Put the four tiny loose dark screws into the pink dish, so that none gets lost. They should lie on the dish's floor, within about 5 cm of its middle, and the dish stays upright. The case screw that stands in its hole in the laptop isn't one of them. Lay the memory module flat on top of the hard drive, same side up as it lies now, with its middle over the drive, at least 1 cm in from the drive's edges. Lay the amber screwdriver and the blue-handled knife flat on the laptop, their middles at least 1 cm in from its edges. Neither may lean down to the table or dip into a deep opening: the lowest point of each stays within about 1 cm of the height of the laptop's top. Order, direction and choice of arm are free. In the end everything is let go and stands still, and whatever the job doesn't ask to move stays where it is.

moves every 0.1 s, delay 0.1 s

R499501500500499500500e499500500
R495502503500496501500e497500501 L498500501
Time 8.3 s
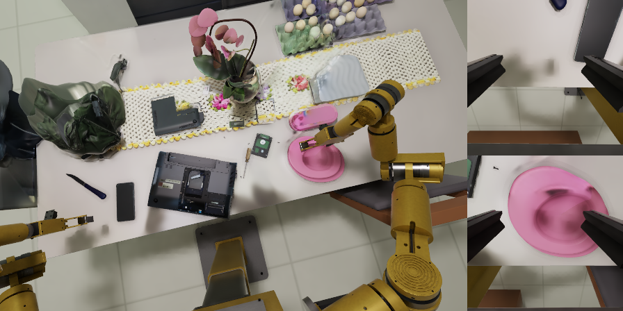C579 R578733304499600499598502522091e621681277 L355731230502600502597498524092e324686195

R491504505500491501500e495501501 L498499501
R487507506500487501500e492501501
R484509507500484501500e490502501
R481511508500482501500e488503502
R479513509500479502500e486503502
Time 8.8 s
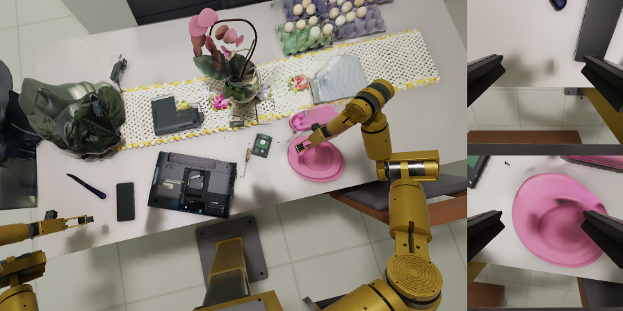C579 R573737306498600498590503543091e618682277 L355732230502600502597498524092e324686195

R478514509500477502500e485503501
R478516509500477501500e484502501
R478516509501475500500e483502502
R479516509501475500500e483502501
R480516509501475500500e484501501
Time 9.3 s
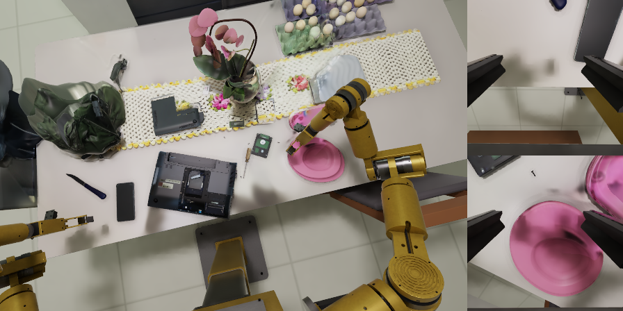C579 R562745311497600498562504578091e610684277 L355732230502600502597498524092e324686195

R482516509501476499500e485501501
R484515508501478499500e486501501
R485513507501479499500e487501500
R488512506502482499500e489501500
R490509505502485499500e491500500
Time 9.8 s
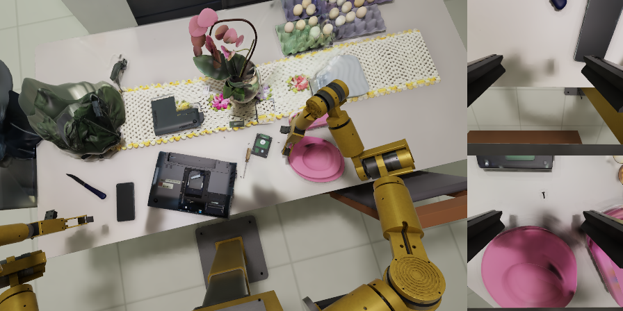C579 R554753315499600499525501597091e603684278 L355732230502600502597498524092e324686195

R494507504501489499500e493500500
R496503503500494500500e495499501
R498501502e497499501
R499499502
hold
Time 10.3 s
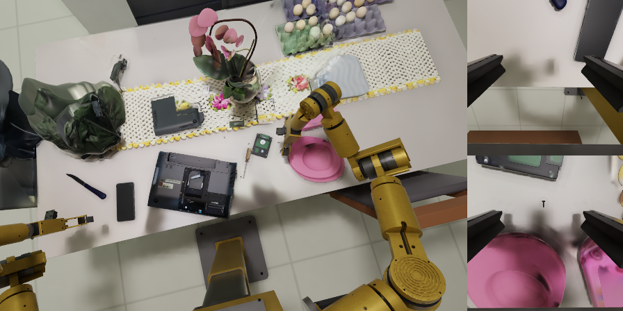C579 R552756316500600499512501599091e601685277 L355732230502600502597498524092e324686195

hold
hold
hold
hold
R499501500500500500460
R499502500500500499460
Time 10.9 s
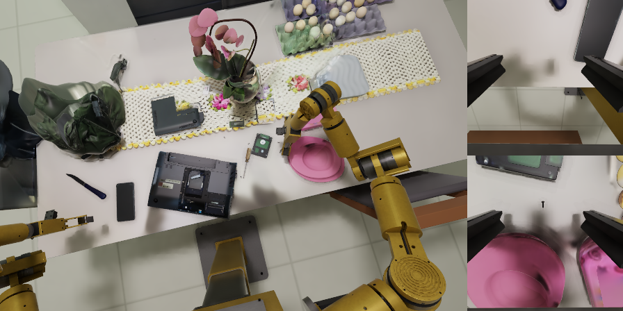C579 R552756316500600500511500599086e601685277 L355732230502600502597498524092e324686195

R499503500500500499460
R499503500500500500460
R500502500500500500475
R500502500500500500488
R499503499
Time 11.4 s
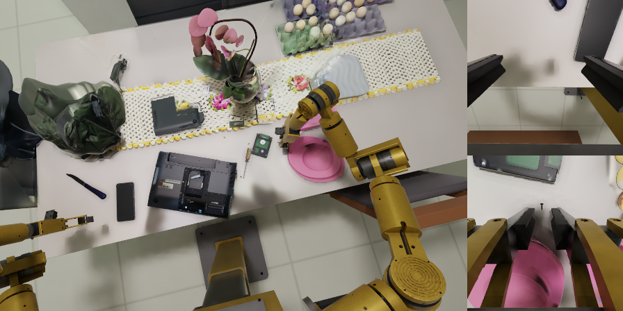C579 R552757317501600500512500599021e600685277 L355732230502600502597498524092e324686195

R499503499
R500503500
R500503500
R499503499
R499503499
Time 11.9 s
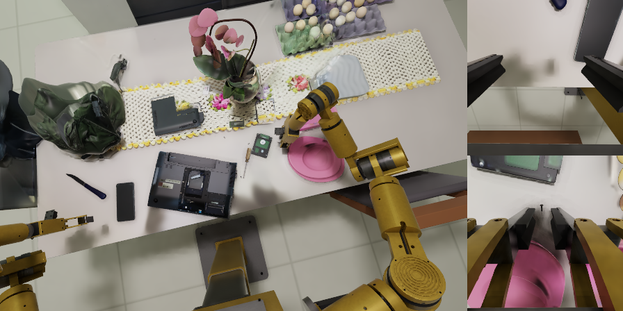C579 R551758317500600500512500599020e600685277 L355732230502600502597498524092e324686195

R499503500
R500503500
R500503499
R501503499
R501503500
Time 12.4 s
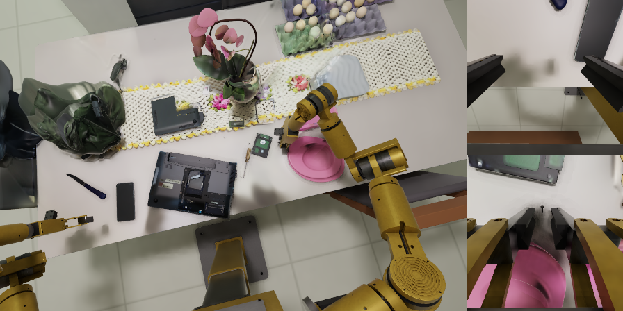C579 R551759316501600500512500599020e600686277 L355732230502600502597498524092e324686195

R500503500
R500503500
R501503500
R500503499
R500503499
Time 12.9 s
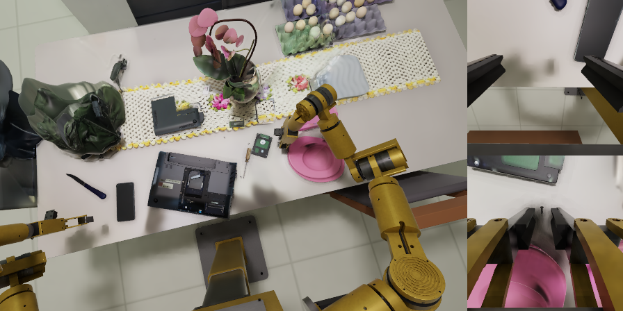C579 R551760317500600500512500599020e600686277 L355732230502600502597498524092e324686195

R500503500
R500503500
R500503499
R500500500
hold
hold
R500499499
R501498499
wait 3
R500500500500500500480
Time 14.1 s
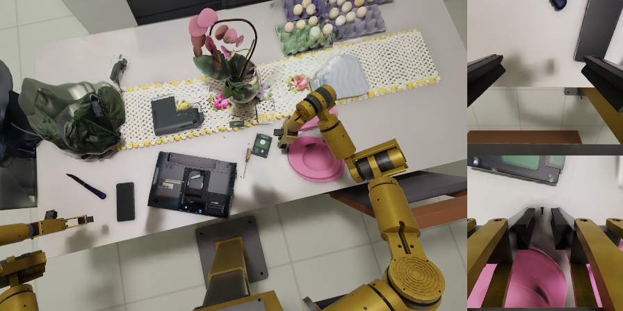C579 R551761316500600500511500599021e600687276 L355732230502600502597498524092e324686195

R500500500500500500480
R500500500500500500490
hold
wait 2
R500492501
R500484500
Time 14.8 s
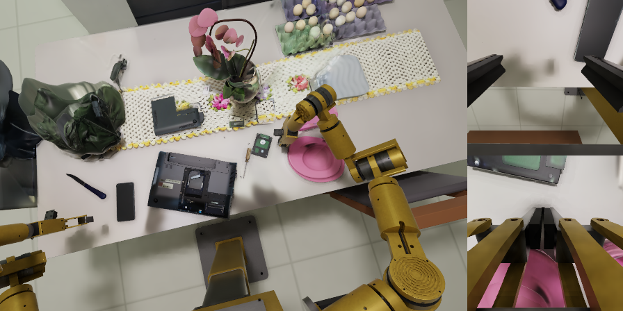C579 R551760316501600499511500599003e601686276 L355732230502600502597498524092e324686195

R516475492501506500498
R534470483501513500498
R544470481500515500498
R544470481500514500498
R527483490501508499498
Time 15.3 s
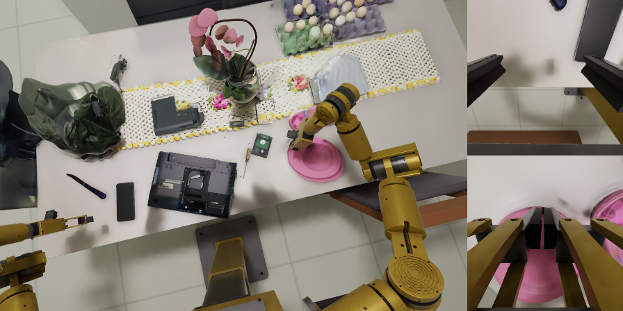C579 R563746308500600499528501596003e610685277 L355732230502600502597498524092e324686195

R510496499
hold
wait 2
R507505500500502501498e511501497
R524516498502506501498e536502489
R546527491502510500498e562498479
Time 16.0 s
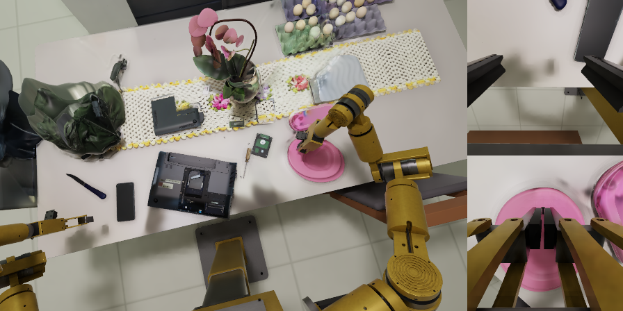C579 R569745307499600500535500594003e619684275 L355732230502600502597498524092e324686195

R560530479501512499498e576487471
R562526467499512497498e575476469
R553518463497509496498e560469474
R536510472497505497498e537475483
R519504488499502498498e516489492
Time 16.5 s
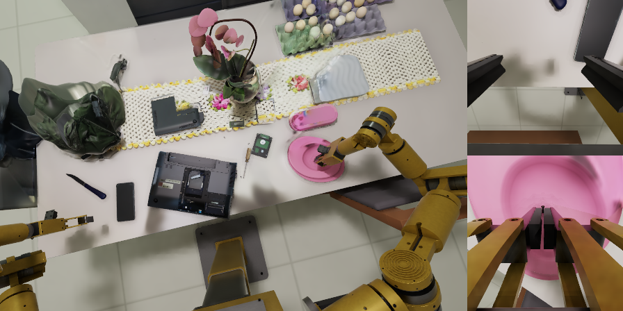C579 R591756294499600500551501586003e649677264 L355732230502600502597498524092e324686195

R507501497
hold
hold
hold
R500500500500500500534
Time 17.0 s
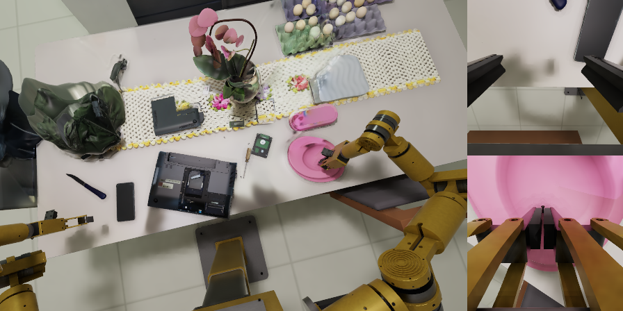C579 R594757292500600499552501585003e653674262 L355732230502600502597498524092e324686195

R500499500500500500534
R500490500500500500527
R500481500500500500509
R480473504501508500500
R460469506502516501500
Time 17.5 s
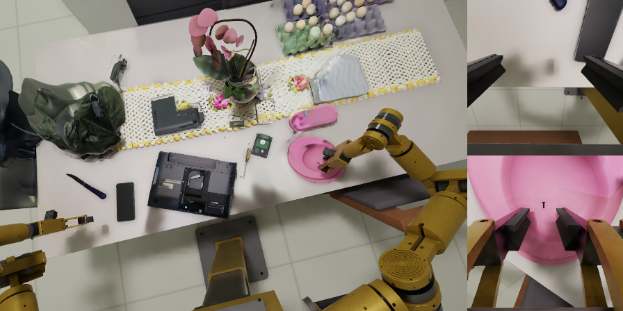C579 R595752292502600499555500583034e650674264 L355732230502600502597498524092e324686195

R443467507503516504500
R444466507503516503500
R464479504502508502500
R483492502e491495506
R498499500e503494501
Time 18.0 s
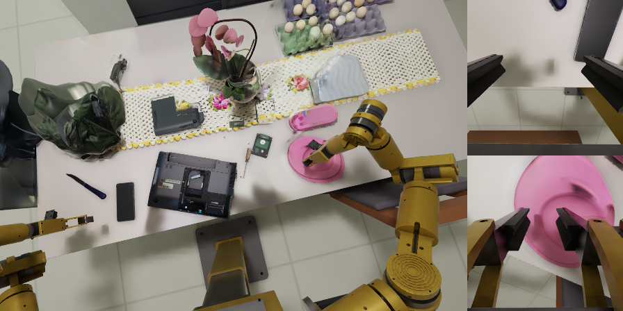C579 R575739294499600502574499568034e629679274 L355732230502600502597498524092e324686195

R502499501
hold
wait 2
R496501501500502500500e498501500
R486504504500507501500e490504502
R474508507500512503500e480509504
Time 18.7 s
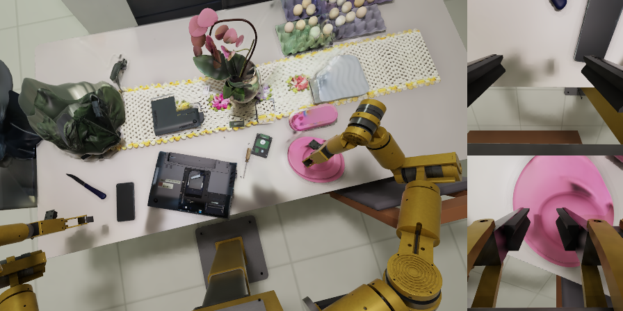C579 R575739295500600503576498565034e628679275 L355732230502600502597498524092e324686195

R461512508499516504500e470512505
R450515508498520503500e459513506
R443516507499522503500e451512505
R438516505499523502500e446511503
R437516503500523501500e442508501
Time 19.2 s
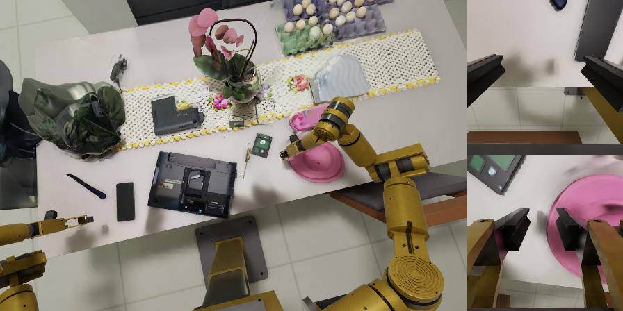C579 R553747300497600503595502532034e611684276 L355732230502600502597498524092e324686195

R437513500501522500500e441504498
R441511497502521499500e442501496
R445508496504518499500e445498493
R452505495505515498500e452496492
R461503495504512498500e459495492
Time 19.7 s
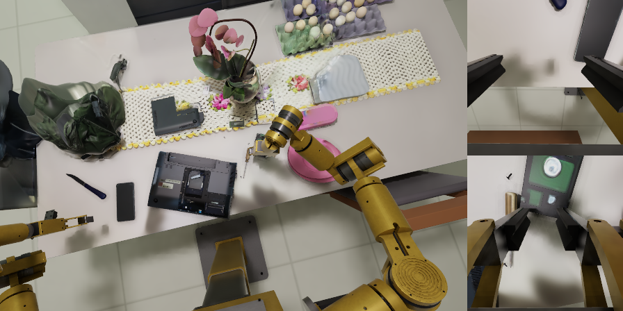C579 R525754301501600509600500491034e584686275 L355732230502600502597498524092e324686195

R470501496504508499500e470496493
R482500497502505500500e483498495
R493499499e494499498
hold
hold
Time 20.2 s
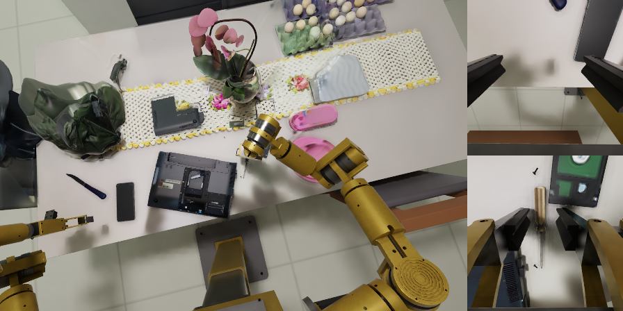C579 R515754300504599513598499480034e572684272 L355732230502600502597498524092e324686195

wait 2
R499502500
R499505500
R500505499
R500505499
R500505499
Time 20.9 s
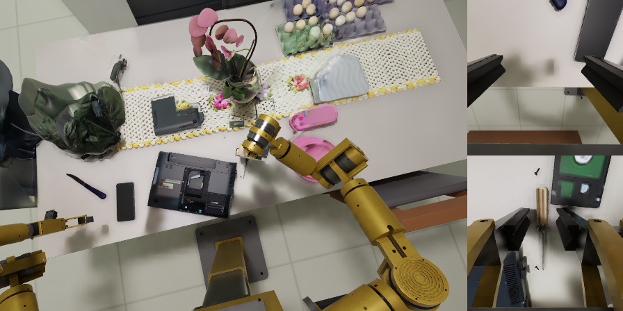C579 R515755300503599513598500480034e572685272 L355732230502600502597498524092e324686195

R500504499
R500504500
R500503500
R500503499
R499503499
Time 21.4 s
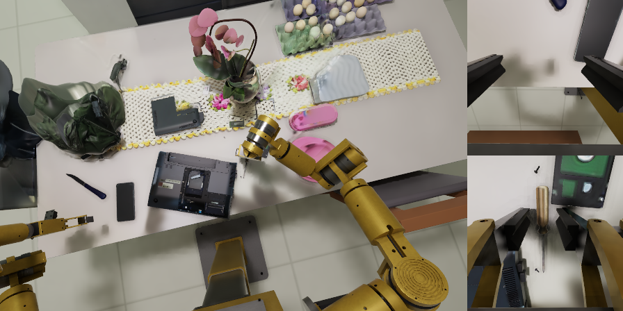C579 R514757300503599513598500480034e573685271 L355732230502600502597498524092e324686195

R500503499
R500503499
R500503500
R500503500
R500503499
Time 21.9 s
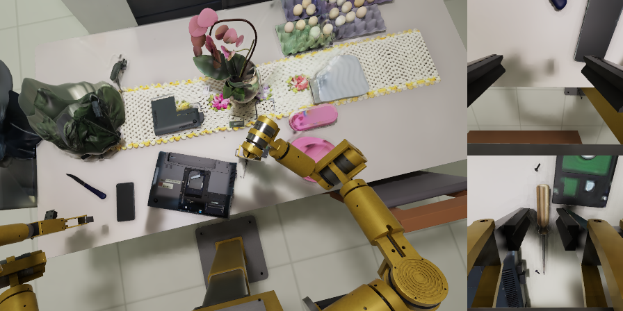C579 R514758300503599513598500480034e573686271 L355732230502600502597498524092e324686195

R500503499
R500503500
R500502500
R500502499
hold
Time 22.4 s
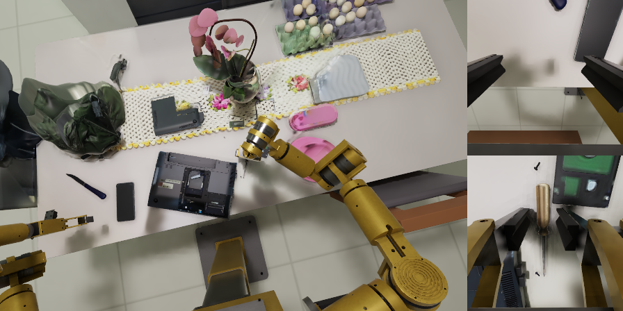C579 R514759300503599513598500479034e573687271 L355732230502600502597498524092e324686195

hold
hold
hold
R500500500501500500466
R500500500501500500466
R500500500500500500477
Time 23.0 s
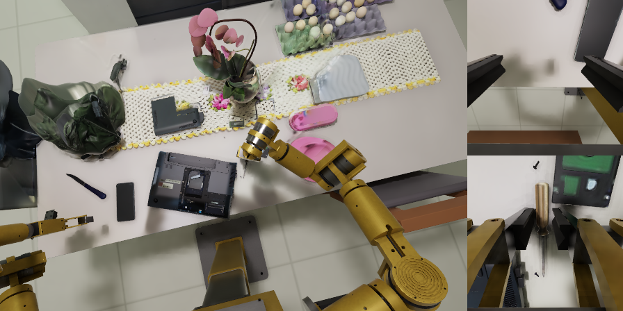C579 R514760300503599513598500480020e573687271 L355732230502600502597498524092e324686195

R500500500500500500485
R500500500500500500485
R500500500500500500485
R500489500
R500478500
R485471488501492501490
R471468474501484501490
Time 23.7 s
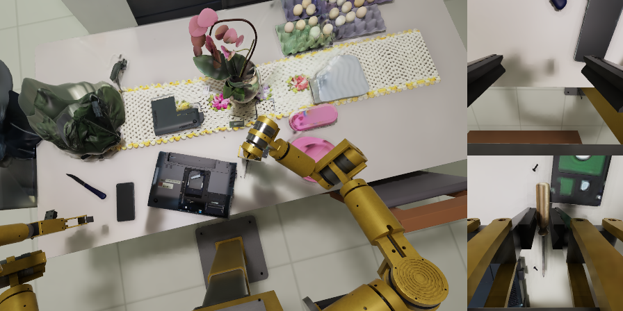C579 R514755298503599513598499482016e572685271 L355732230502600502597498524092e324686195

R478480482500489500490
R491493495500497500490
hold
hold
hold
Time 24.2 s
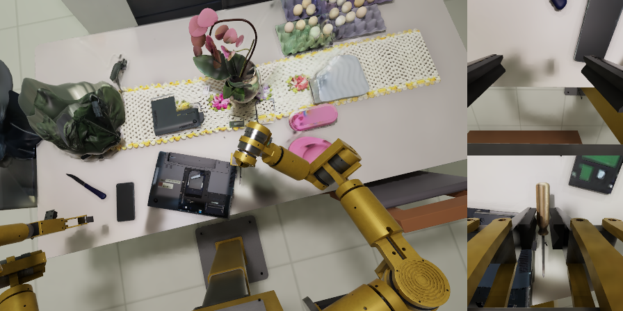C579 R507748292501599513600500494016e565681270 L355732230502600502597498524092e324686195

R483500486500492500490e490498496
R449502453499475500490e468492486
R426501427499463500490e452486476
R440499436500469500490e459487478
R473498469501486501490e481493489
R494498492
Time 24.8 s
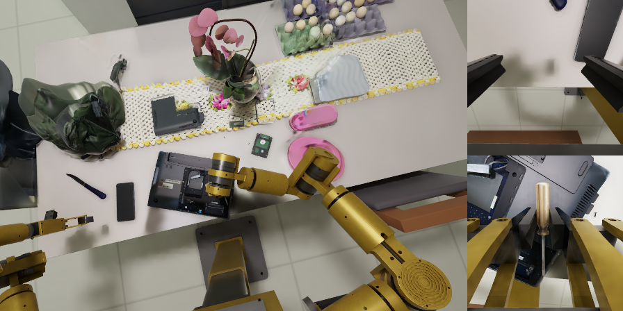C579 R484749269495599512594500535016e552677263 L355732230502600502597498524092e324686195

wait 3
R500501500
R500502500
R500503500
R500503500
R501503500
R501503500
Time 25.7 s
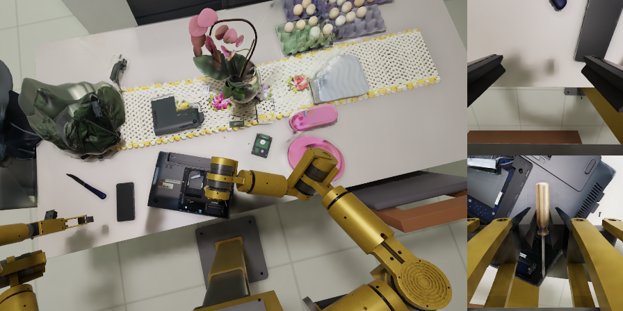C579 R483749268495599513593500536016e551677263 L355732230502600502597498524092e324686195

R500503500
R500503500
R500503500
R500503500500500499490
R500502500
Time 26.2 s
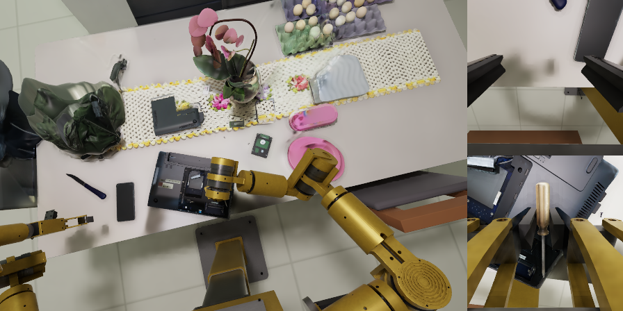C579 R483750268495599513593500536016e551678263 L355732230502600502597498524092e324686195

R500502500
hold
R500502500
R500502500
R500502500
R500502499
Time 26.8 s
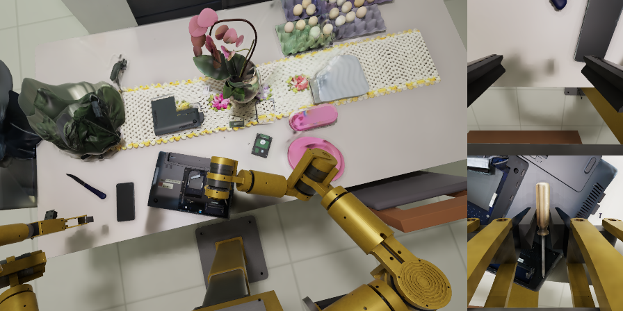C579 R484751269496599513593499536016e551678263 L355732230502600502597498524092e324686195

R501503499
R500503500
R500500500
R500500500
R500500501
R500499500
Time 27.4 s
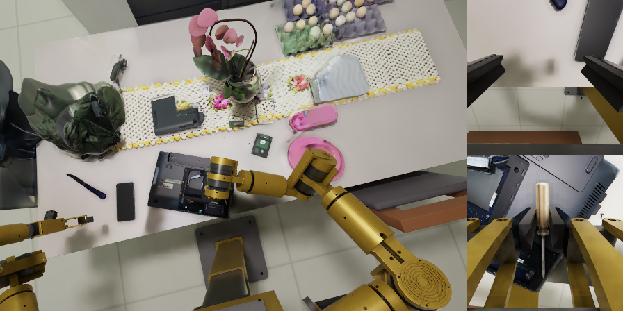C579 R483752269496599513593500536016e551678262 L355732230502600502597498524092e324686195

R500498500
hold
R500500500500500500518
R500500500500500500518
R500500500500500500516
R500500500500500500505
hold
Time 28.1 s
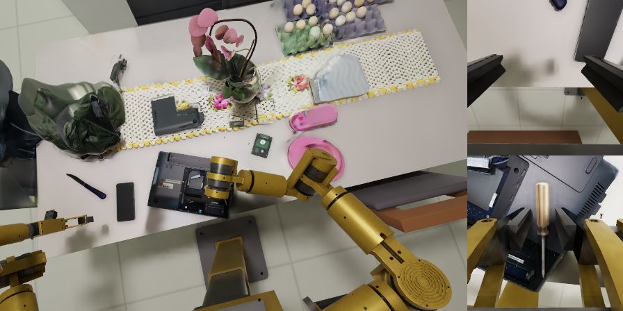C579 R483752269496599513593500536031e551678263 L355732230502600502597498524092e324686195

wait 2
R500486500
R500472500
R517466506498492499500
R536467510496485498500
R526481513499492499500
